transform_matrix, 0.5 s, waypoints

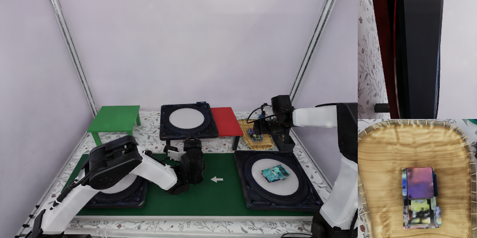R 461 -372 99, 64 3 -77, 5 -100 0, 75. L 357 -29 136, 100 4 1, -1 -2 100, 41. Camera -200 -4 667, 80 3 -60, 2 -100 -2
right matrix: 0.768 0.052 0.639 0.461 0.043 -0.999 0.029 -0.372 0.639 0.005 -0.769 0.099; gripper: 0.075
left matrix: -0.041 -0.013 0.999 0.357 0.999 -0.017 0.041 -0.029 0.016 1.000 0.014 0.136; gripper: 0.041

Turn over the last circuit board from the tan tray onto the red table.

right matrix: 0.776 0.077 0.626 0.486 0.061 -0.997 0.047 -0.372 0.628 0.002 -0.778 0.067
left matrix: -0.064 -0.013 0.998 0.360 0.998 -0.014 0.064 -0.026 0.013 1.000 0.014 0.136; gripper: 0.042
